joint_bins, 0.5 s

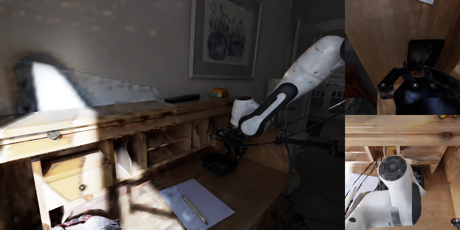R joints -11 20 0 -121 -17 153 97, 620 -127 119, 18 -16 -97, 98 -3 18, 39. Camera 179 679 539, 75 -63 -21, -65 -76 0

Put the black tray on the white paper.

128 128 128 128 129 129 127 124
